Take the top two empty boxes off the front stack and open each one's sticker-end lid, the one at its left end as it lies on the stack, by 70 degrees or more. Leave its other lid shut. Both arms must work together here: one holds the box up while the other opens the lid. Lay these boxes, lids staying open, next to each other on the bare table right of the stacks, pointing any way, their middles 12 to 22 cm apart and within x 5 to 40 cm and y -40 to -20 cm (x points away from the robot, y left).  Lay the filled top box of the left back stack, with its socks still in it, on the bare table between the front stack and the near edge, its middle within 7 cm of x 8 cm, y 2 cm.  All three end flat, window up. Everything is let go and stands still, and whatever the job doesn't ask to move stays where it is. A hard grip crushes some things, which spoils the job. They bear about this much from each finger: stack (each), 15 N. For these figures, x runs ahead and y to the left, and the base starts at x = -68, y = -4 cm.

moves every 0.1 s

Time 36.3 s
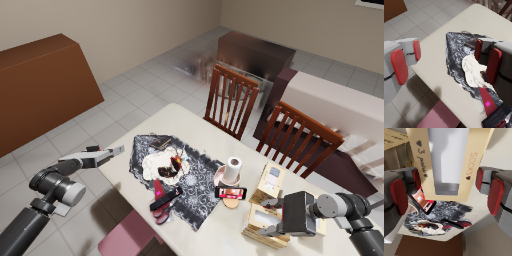C548 R586728315470594516466505406106e609624238 L399689383500569573600497504104e397623247 E500548

R500501502497500501500
R501502502497500501500
R501502501497500501500
hold
hold
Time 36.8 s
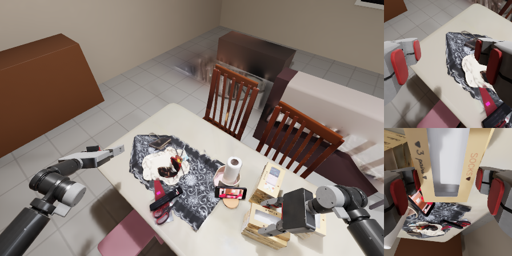C548 R586729315468594512466500406106e610623244 L399689383500569573600497504104e397623247 E500548

hold
hold
R500499500500500500495
R500499500500500500495
hold
R500500500500500500496
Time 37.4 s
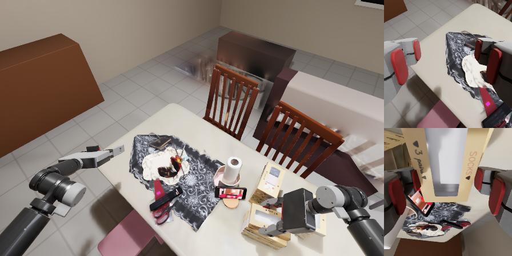C548 R586729315468594512466500406097e610623244 L399689383500569573600497504104e397623247 E500548

hold
R500500500500500500506
hold
hold
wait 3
R500492500
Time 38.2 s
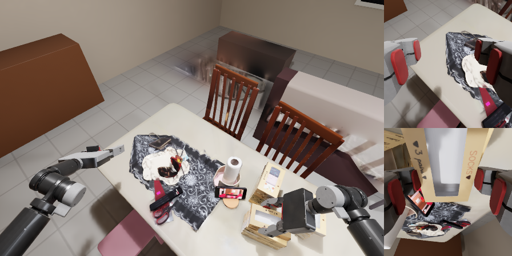C548 R586729315468594511466500406094e610623243 L399689383500569573600497504104e397623247 E500548

R500484500
R490479498500497503500
R481477496501494505500
R488487498501497503500
R497497501
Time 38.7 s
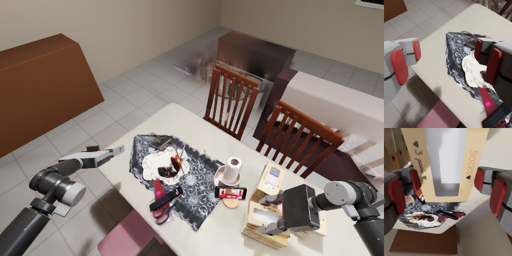C548 R581720314463592511470500405094e610623243 L399689383500569573600497504104e397623247 E500548

hold
hold
hold
R485487496500495504496
R470476491501491508500
R466472492502490509508
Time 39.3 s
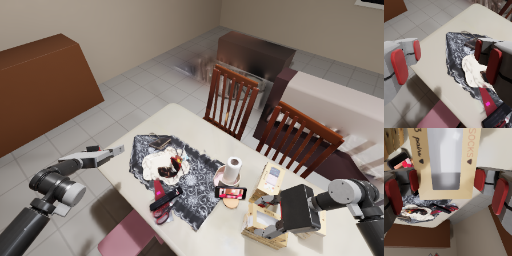C548 R573714311456589507479498402089e611623243 L399689383500569573600497504104e397623247 E500548

R465470492501490509506
R465470493501490509507
R464471493502490509506
R466472492502490509506
R466472492501490509507
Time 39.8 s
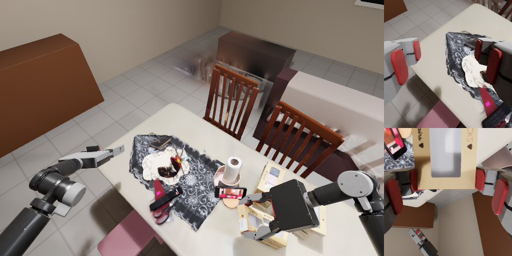C548 R555699306441580499498497400088e611623247 L399689383500569573600497504104e397623247 E500548

R468473493501491508506
R470476494501492508505
R474479495501493507505
R476480496501493506500
R487489497501496503500
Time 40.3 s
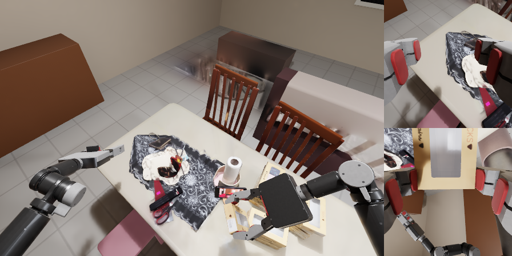C548 R540687303432572491512500401088e609622252 L399689383500569573600497504104e397623247 E500548

R497497500
hold
hold
hold
R501505496498501498500e499501498
R502518487495503494500e495503493
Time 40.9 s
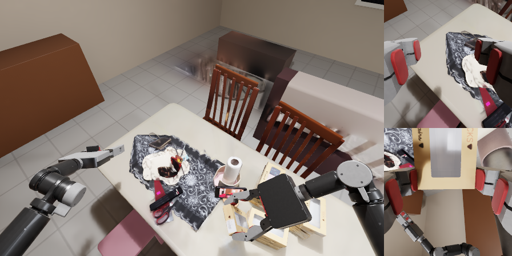C548 R540689301433574490512498401088e608622251 L399689383500569573600497504104e397623247 E500548

R503531476492504489500e490505488
R503538468490506486500e486506484
R503538466490507484500e484506480
R503534469492509484505e483505479
R499526475495509486505e483504478
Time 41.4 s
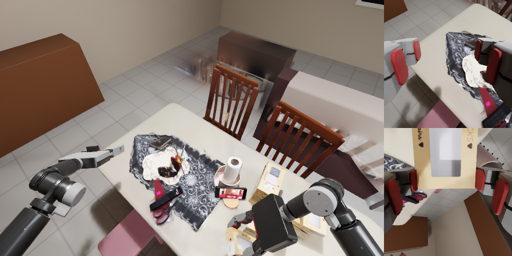C548 R543708285455588485494480402089e601625242 L399689383500569573600497504104e397623247 E500548

R496517481497509489500e483503481
R497510489499508492505e487501485
R496505494500504495505e492500491
R498501498500501498505e497500498
R500500500500501500505
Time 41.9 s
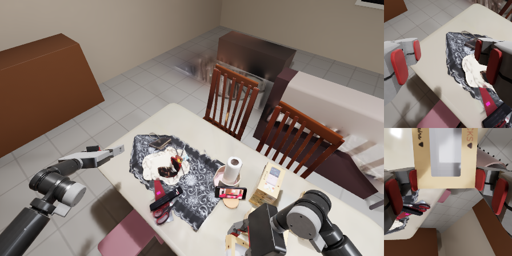C548 R542712281463592488483480403089e596626236 L399689383500569573600497504104e397623247 E500548

R500500500500500500505
R500500500500500500505
R500500500500500500506
R500500500500500500507
R500500500500500500506
R503508500500502498506e500500498
R512529500501507492507e500500491
R521549498503510486507e500501483
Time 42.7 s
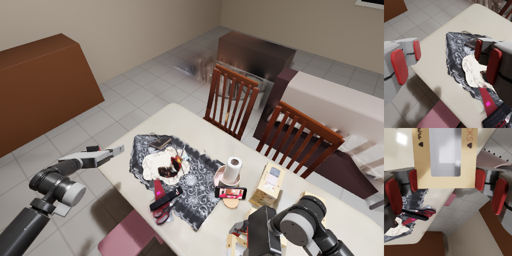C548 R544720282469595493473484405089e596626233 L399689383500569573600497504104e397623247 E500548

R523557494505509484507e500500480
R518552493508505486506e500499479
R510538491508501490505e500499481
R502522493505499495506e499499488
R499508495502499498506e499499496
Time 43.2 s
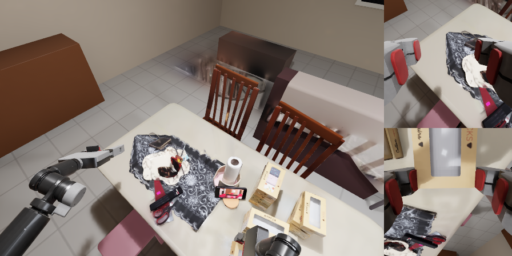C548 R550740280487599506465501406089e596626224 L399689383500569573600497504104e397623247 E500548

R500501499500500500506
R500500500500500500507
R500500499500500500507
R501500500500500500506
R501500500500500500506
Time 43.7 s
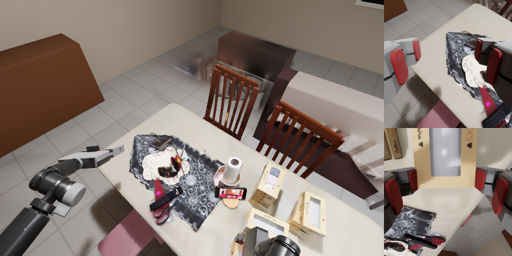C548 R550740279487599506466501406089e596626224 L399689383500569573600497504104e397623247 E500548

R500500500500500500507
R500500500500500500507
R500501500500500500506
R500502500500500500505
R500502500500500500505
R500502500500500500506
R500502500500500500507
